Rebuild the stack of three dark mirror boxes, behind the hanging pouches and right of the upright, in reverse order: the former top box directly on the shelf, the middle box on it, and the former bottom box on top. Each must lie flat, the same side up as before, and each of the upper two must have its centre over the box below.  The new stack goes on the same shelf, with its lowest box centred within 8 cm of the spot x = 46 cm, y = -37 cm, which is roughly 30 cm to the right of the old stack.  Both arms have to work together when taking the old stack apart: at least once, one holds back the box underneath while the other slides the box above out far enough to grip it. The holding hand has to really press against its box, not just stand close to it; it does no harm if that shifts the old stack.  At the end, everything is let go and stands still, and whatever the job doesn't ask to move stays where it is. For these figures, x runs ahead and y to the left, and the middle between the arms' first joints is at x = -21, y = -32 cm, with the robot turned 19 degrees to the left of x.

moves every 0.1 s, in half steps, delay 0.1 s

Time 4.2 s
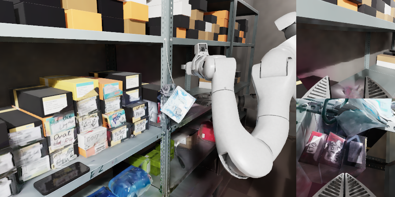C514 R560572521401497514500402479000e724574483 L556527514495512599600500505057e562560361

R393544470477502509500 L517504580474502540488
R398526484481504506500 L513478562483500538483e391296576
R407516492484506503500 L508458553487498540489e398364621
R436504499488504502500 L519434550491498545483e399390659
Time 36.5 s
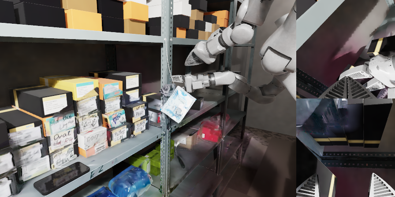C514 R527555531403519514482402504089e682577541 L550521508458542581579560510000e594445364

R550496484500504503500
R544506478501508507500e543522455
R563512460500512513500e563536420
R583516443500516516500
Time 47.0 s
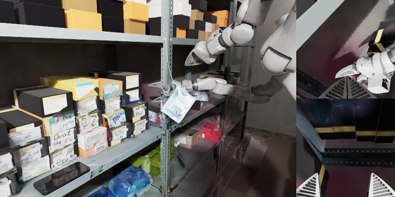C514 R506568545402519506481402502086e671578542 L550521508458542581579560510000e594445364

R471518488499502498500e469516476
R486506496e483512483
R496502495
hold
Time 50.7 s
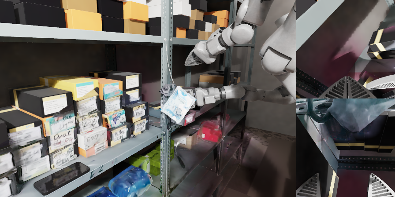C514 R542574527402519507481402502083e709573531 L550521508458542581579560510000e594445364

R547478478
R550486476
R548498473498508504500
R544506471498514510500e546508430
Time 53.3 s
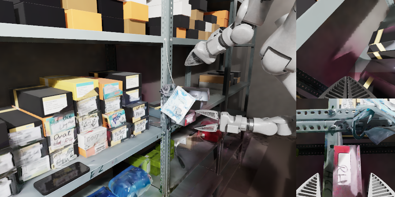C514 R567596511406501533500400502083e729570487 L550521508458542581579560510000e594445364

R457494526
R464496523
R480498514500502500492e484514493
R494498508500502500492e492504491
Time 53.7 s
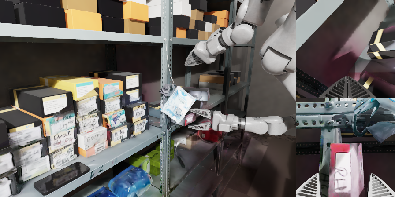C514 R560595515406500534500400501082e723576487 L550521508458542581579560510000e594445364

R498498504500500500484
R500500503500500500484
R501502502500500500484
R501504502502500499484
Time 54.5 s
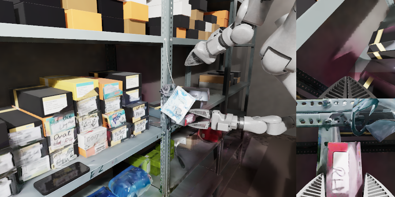C514 R559595516406500534500400501067e722576487 L550521508458542581579560510000e594445364

R508480512
R513468518
R524440537501496502490
R534422555501492502490
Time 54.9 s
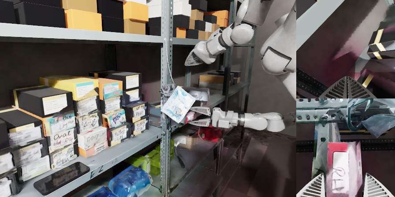C514 R561591520406501534499400502067e725573491 L550521508458542581579560510000e594445364

R541410557501490502490
R544412552500488500490e556406594
R545410551501488502490e554386580
R545420541499486498490
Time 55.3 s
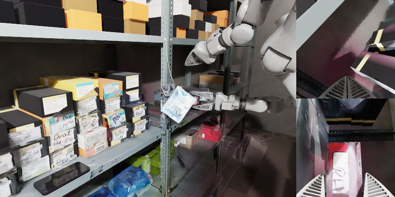C514 R570572537405499530501400500067e735560507 L550521508458542581579560510000e594445364

R548430541497486497490
R553428550497486497490e545426460
R568446565496488498490e537446448
R580472573496488498490
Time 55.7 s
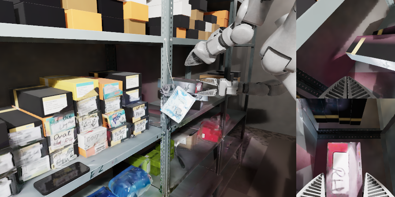C514 R578556549402499522501400500067e742543510 L550521508458542581579560510000e594445364

R589502577496488498490
R589516577499488498490
R591520580500490500490
R590516578498488501490
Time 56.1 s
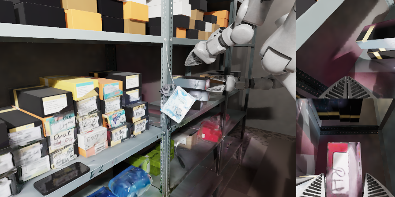C514 R596555565401501513499400500067e745537507 L550521508458542581579560510000e594445364

R575518570498484501490
R560520559498482501490
R531518534500486500490
R510516515501490502490
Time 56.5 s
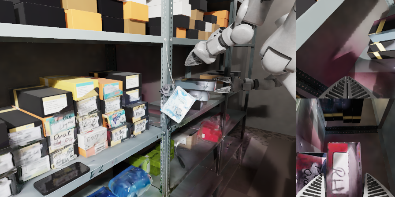C514 R611560579400501504499400502067e742537516 L550521508458542581579560510000e594445364

R501510502500494503490
R497506500
R497504497
R497504497
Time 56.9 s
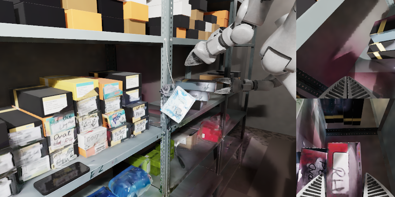C514 R612562581400500500500400502067e740537521 L550521508458542581579560510000e594445364

R499504496
R499502496
R499502496
R499504496
R499504496
hold
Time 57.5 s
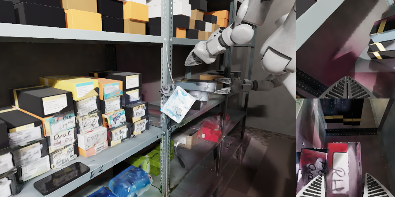C514 R612562580400500500500400501067e740538521 L550521508458542581579560510000e594445364

hold
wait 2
R500500500502500499518 L500500500500500500530
R500500500502500499518 L500500500500500500530
R500500500500500500512 L500500500500500500520
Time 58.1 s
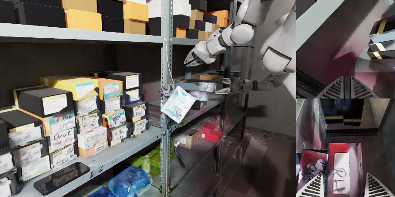C514 R612563580400500500500400501075e740538521 L550521508458542581579560510017e594445364

hold
R500496503
hold
hold
R519498497 L500500500500500500531
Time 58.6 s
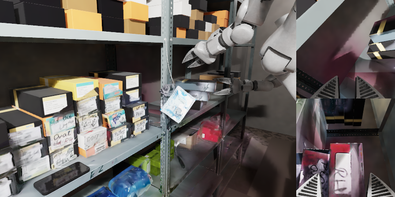C514 R612563580400501500499400501081e740538520 L550521508458542581579560510028e594445364

R536498493 L500500500500500500531
R566500486 L500500500500500500540
R590502482 L500500500500500500534e466510494
R584502484 L500500500500500500540e459512492
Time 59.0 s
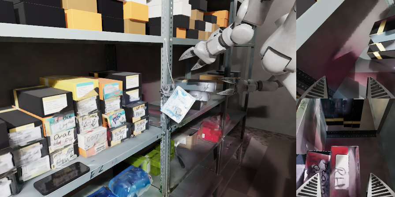C514 R621562578400500499500400501081e742538516 L550521508458542581579560510076e593445363

R566502489 L501502502499500498536
R537502495 L498496501500500500522
R513500500 L497498500500500500508e483506496
hold
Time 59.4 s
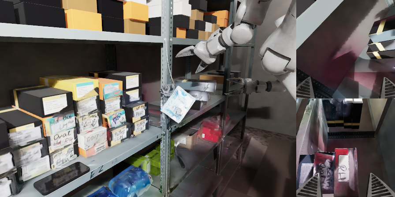C514 R632563576400500500500400501081e744538511 L550522508458542580580560510117e590446363

hold
hold
hold
hold
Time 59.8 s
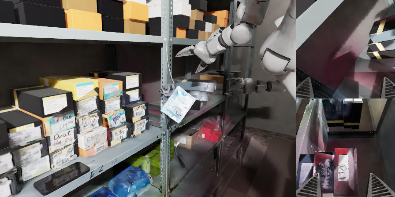C514 R632563576400500500500400501081e744538511 L550521508458542580580560510118e588447363

hold
hold
hold
hold
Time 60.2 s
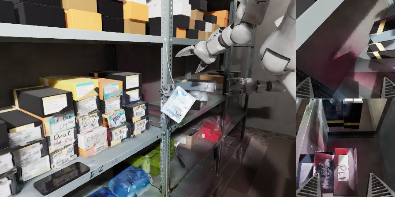C514 R632563576400500500500400501081e744538511 L550521508458542580580560510118e588447362

hold
hold
hold
hold
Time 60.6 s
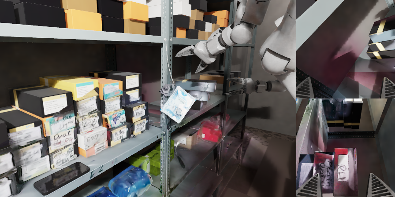C514 R632563576400500500500400501081e744538511 L550521508458542580580560510118e588447362

hold
hold
hold
hold
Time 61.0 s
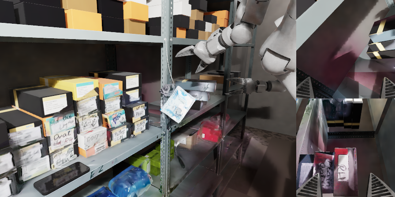C514 R632563576400500500500400501081e744538511 L550521508458542580580560510118e588447362

done
